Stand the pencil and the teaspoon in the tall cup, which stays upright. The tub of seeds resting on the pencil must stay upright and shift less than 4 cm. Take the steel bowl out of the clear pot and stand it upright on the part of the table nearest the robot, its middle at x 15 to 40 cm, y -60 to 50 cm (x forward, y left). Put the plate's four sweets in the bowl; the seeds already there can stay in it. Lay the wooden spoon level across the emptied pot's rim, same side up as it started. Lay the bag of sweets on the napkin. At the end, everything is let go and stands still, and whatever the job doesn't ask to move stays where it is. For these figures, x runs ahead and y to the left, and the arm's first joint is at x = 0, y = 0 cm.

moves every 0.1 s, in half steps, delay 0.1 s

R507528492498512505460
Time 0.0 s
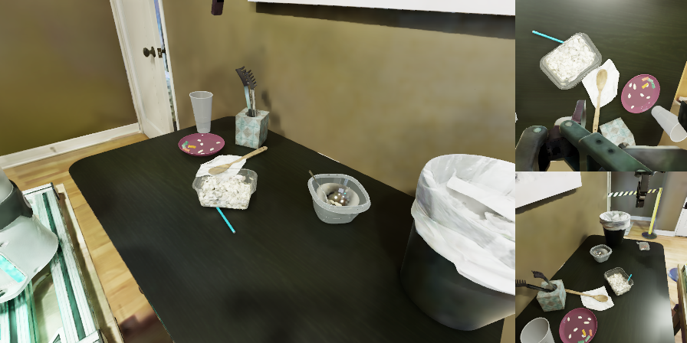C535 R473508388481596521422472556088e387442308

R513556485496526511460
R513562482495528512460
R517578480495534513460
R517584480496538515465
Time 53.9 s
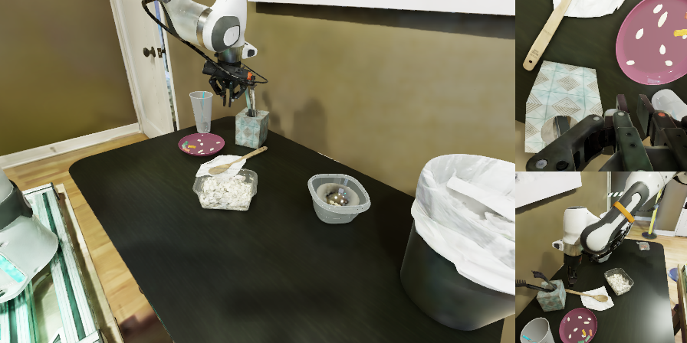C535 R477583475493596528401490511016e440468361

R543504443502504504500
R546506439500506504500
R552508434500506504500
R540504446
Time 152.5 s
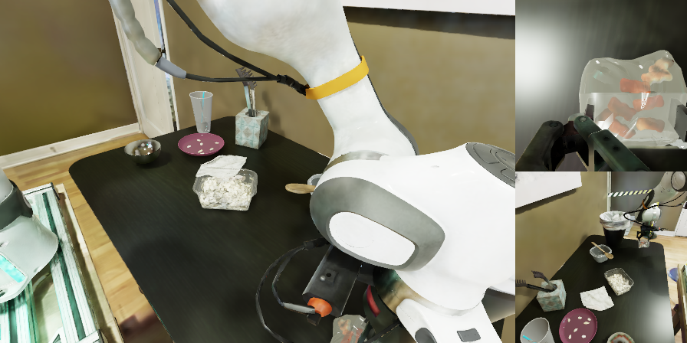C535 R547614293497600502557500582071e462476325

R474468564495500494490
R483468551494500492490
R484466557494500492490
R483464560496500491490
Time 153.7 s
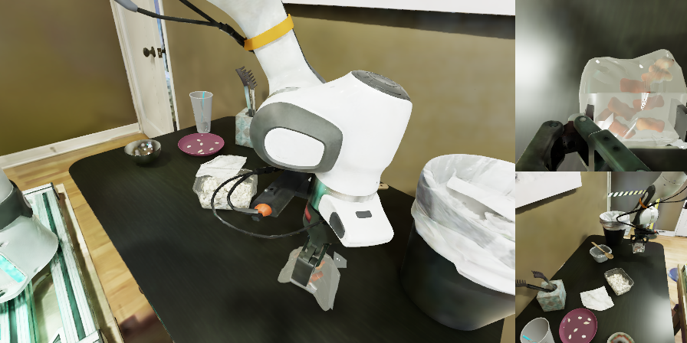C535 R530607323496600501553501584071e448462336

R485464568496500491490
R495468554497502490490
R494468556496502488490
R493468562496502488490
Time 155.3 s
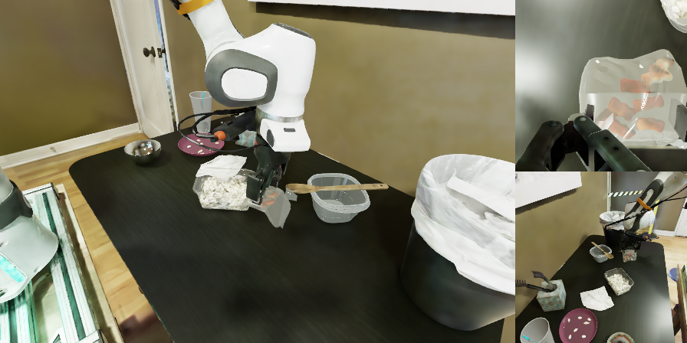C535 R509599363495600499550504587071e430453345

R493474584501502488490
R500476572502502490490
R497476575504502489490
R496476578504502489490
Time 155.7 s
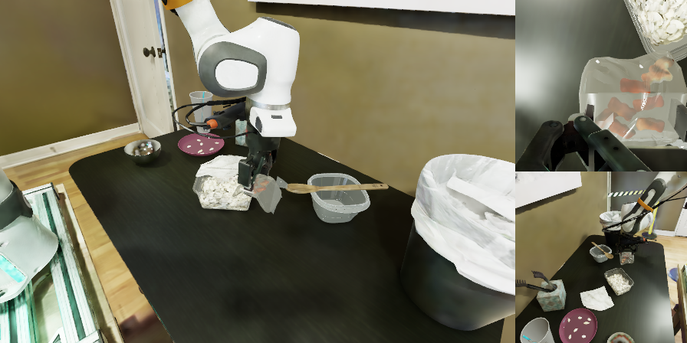C535 R505598372496600498549504587071e427452346

R492476587502502490490
R499478574502502490490
R496480578502502490490
R494480583503502492490
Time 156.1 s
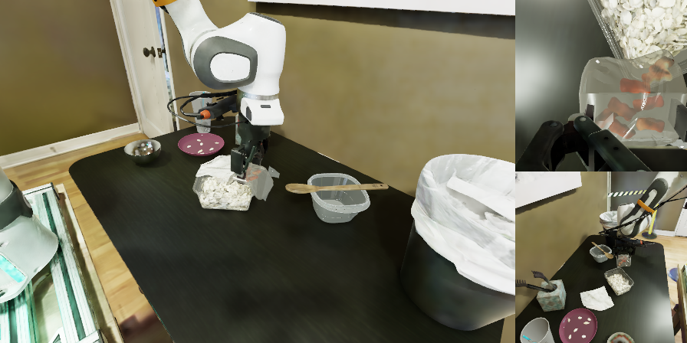C535 R499597382496600498548504588071e424451348

R492478593505502491490
R501478578505502491490
R501478584505502491490
R501480589503502492490
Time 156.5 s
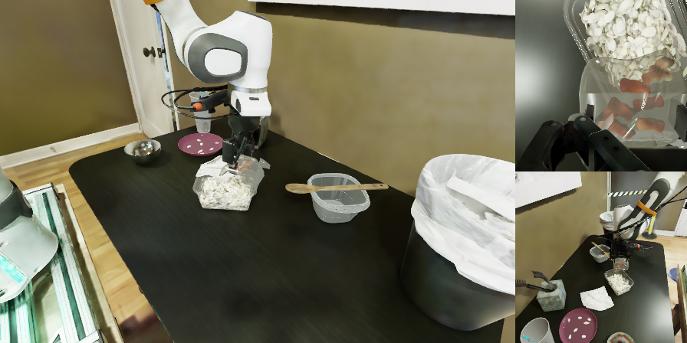C535 R493597392496600498547504588071e422451350

R499480601503502492490
R504482585503502492490
R501486589503502492490
R499488592501502493490
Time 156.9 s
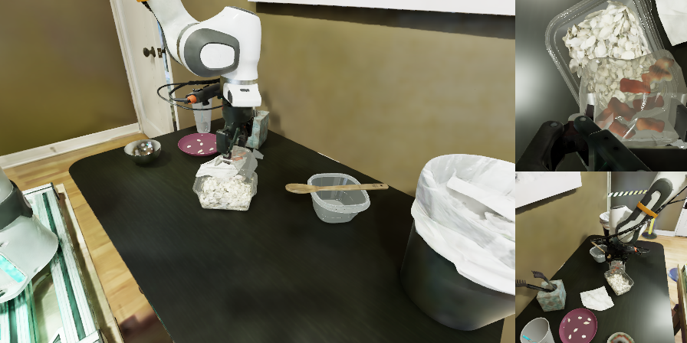C535 R488595402497600499546502589071e420451352

R495490603501502493490
R503492588
R501496591
R500500594500502496490
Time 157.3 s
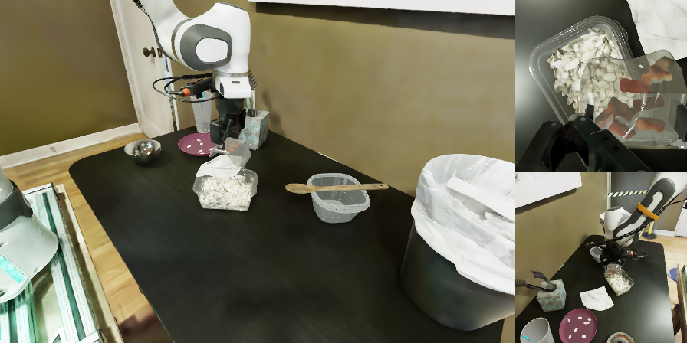C535 R483594412498600499545501589071e418451354

R496502605
R502502590
R502512595500502496490
R501522597502500495490
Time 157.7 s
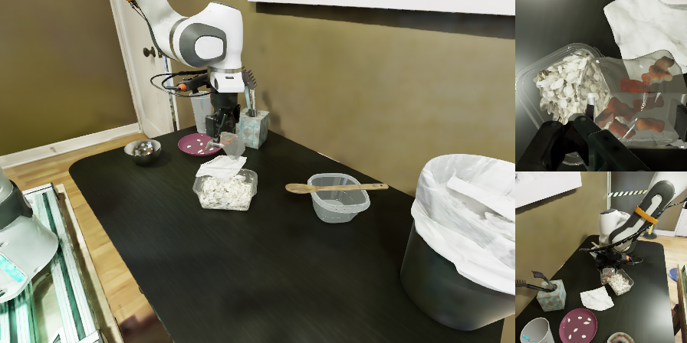C535 R479594422499600499544502590071e417453358

R499530606
R503526592
R507544590504504496490
R512558588506504495490
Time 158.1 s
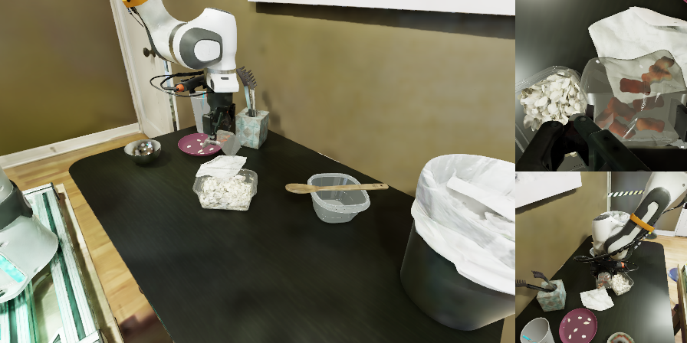C535 R475598431499600498542502591071e417457364

R511572590508504494490
R516562581508506494490
R516574573508506494490
R519582564509506496490
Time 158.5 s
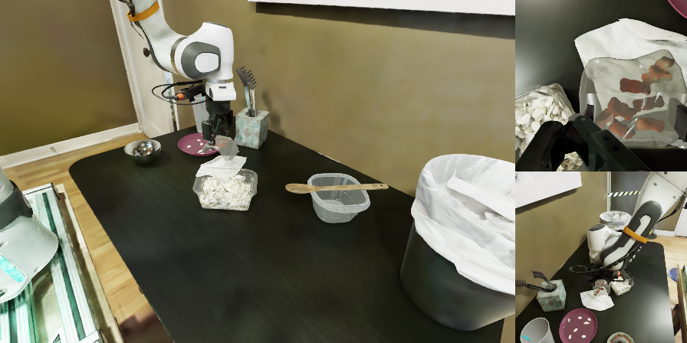C535 R473606437500600498541502591071e419462371

R519592560509506496490
R520576555509506496490
R524572548507506496490
R525564546510506497490
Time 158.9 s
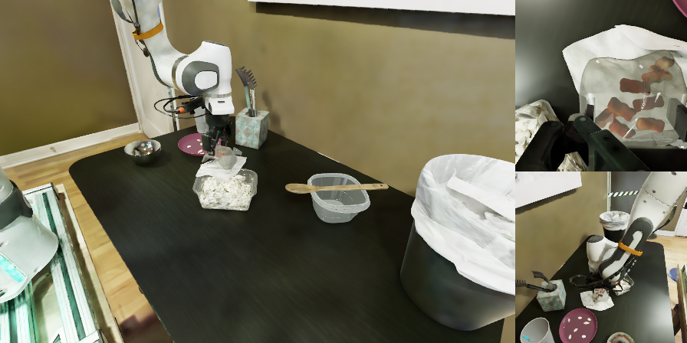C535 R472617439500600497542502591071e421469377

R525558546510506497490
R524554544510504497490
R526548543510504497490
R525540541510504497490
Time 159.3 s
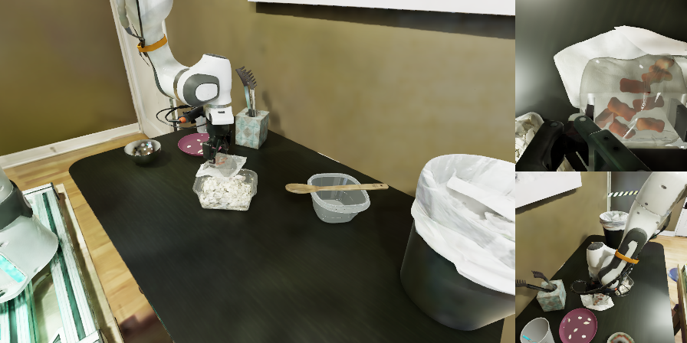C535 R472625440501600497543503590071e422474381

R525534541510504497490
R522530540510502497490
R522524540510502497490
R519520533509502500490
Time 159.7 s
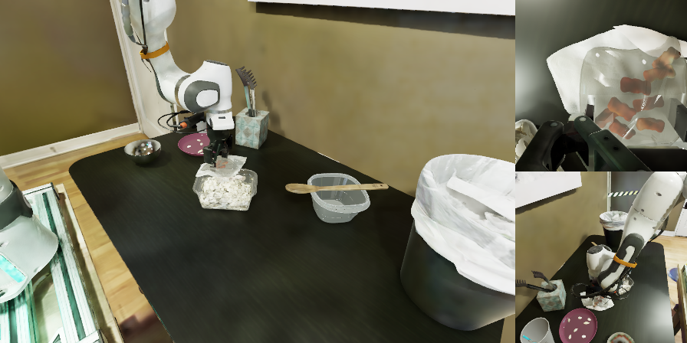C535 R472629440501600497543503590071e423477382

R516514528507502501490
R515512526505504502490
R514510529507502501490
R514508529507502501490
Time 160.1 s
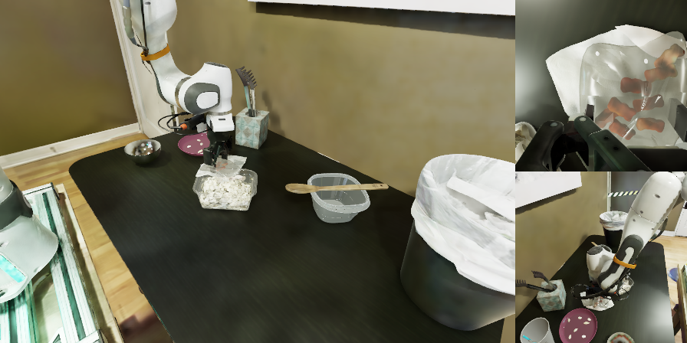C535 R472630440501600496543503590071e423478383

R514508529507502501490
R514508529507502501490
R514508529507502501490
R513508527
R512508521
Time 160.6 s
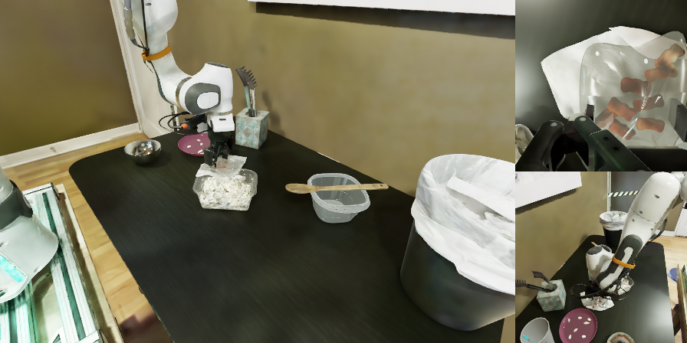C535 R473630441500600498544502590071e424478383

R509506513
R505504506
hold
hold
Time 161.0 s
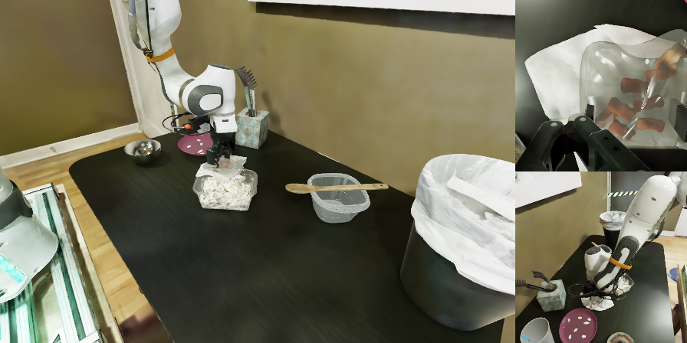C535 R474631443500600499544501590071e425480384

hold
R499496498
R498496496
R498498496
R498498496
R498498496
R498498496
R496498497
R498498496500500500518
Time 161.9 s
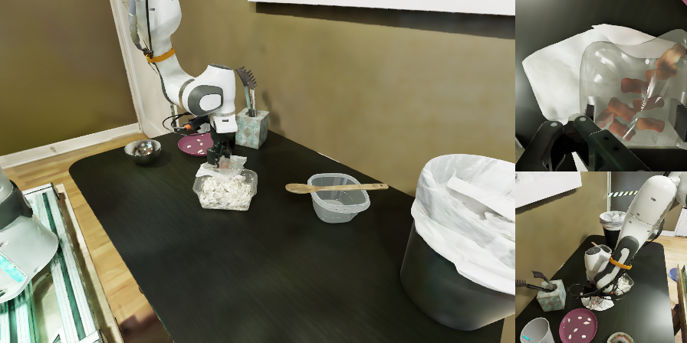C535 R474631444500600500544500590071e425480384

R498496496500500500518
R496496497500500500518
R496496497498500501511
R496496497
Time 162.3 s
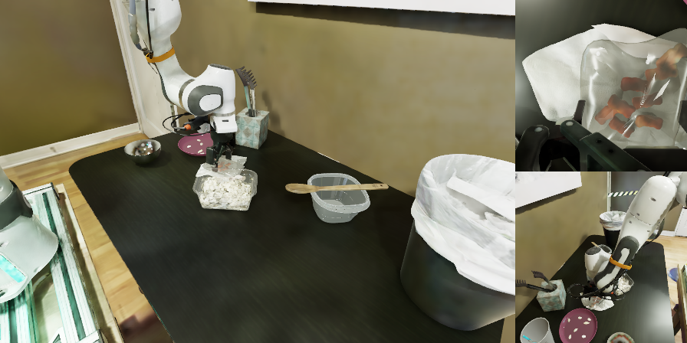C535 R474632444500600500544500590087e425480384

R496496497
R496496497
R496496497
R496496497
R496496497
R496498497
R497498499
hold
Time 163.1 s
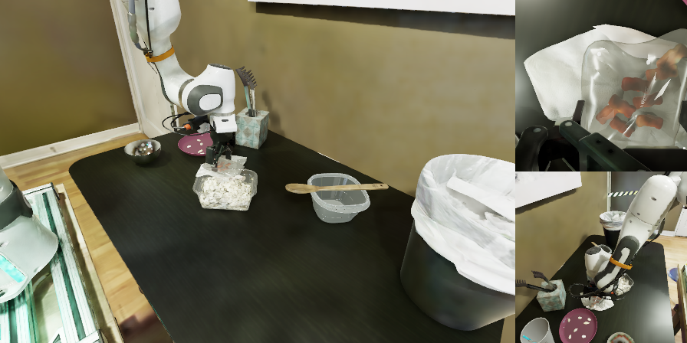C535 R474631443500600500544500590088e425480384

hold
hold
hold
R504500498
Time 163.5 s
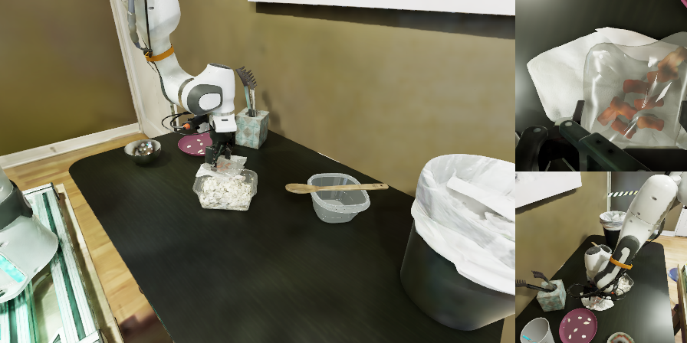C535 R473631443500600499544501590088e425480384

R504500498
hold
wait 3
R500466500
R500432500
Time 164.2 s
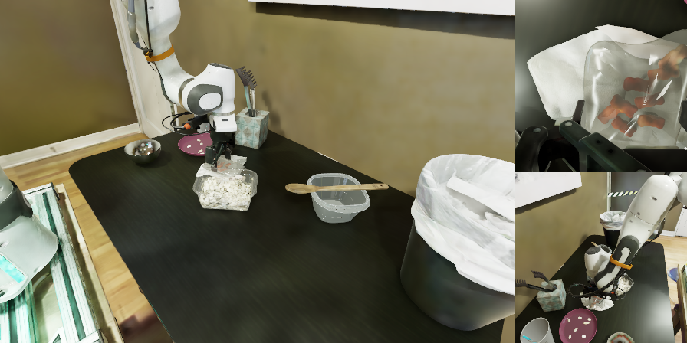C535 R474631443500600499544501590088e424479383

R492394488
R482366473
R472352456
R464346446
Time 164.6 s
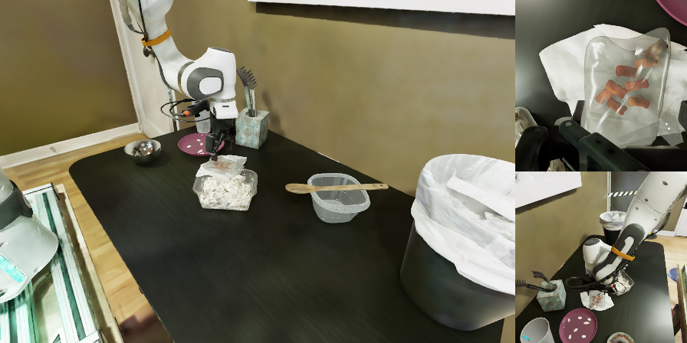C535 R474618443500600499543501590088e421471379

R470390452
R476434465
R487476478
R497500486
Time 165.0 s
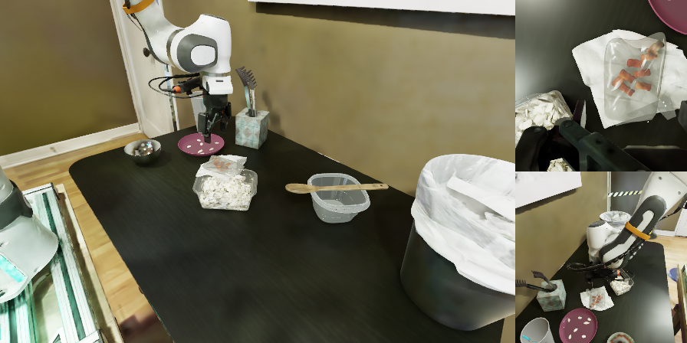C535 R470600438498600500543501590088e415459369

R503510492
R505508497
R508504503
R507502505
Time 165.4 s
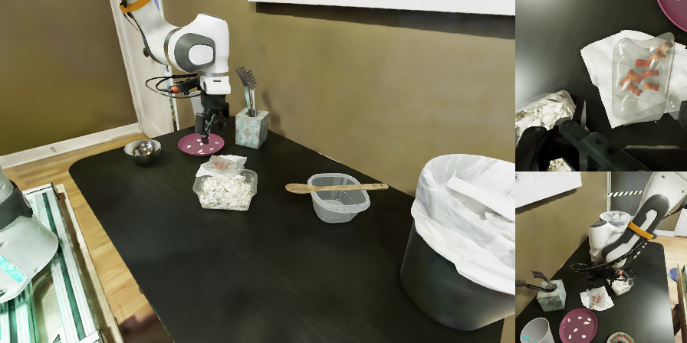C535 R469601436498600499543502590088e415458367

R507502505
R506502508
R505504506
R504504504
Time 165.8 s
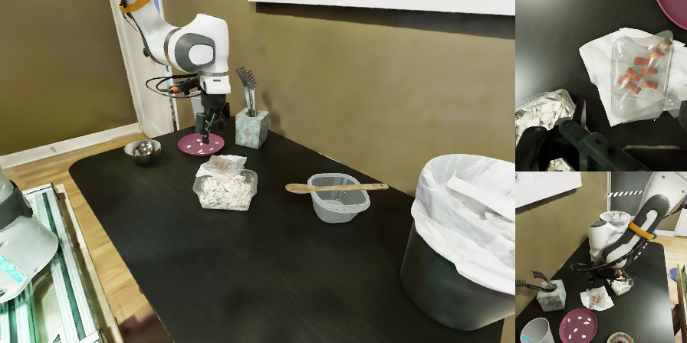C535 R470601437499600499544501590088e415458368

R502504504
R501504502
hold
hold
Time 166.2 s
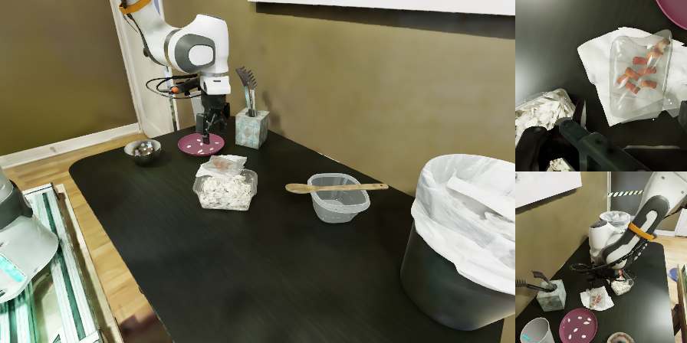C535 R470601437500600499544501590088e415458368

hold
hold
hold
hold
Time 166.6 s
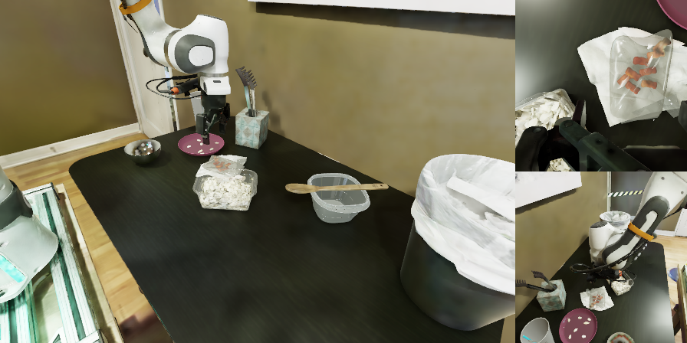C535 R470601437500600499544501590088e415459368

hold
hold
hold
hold
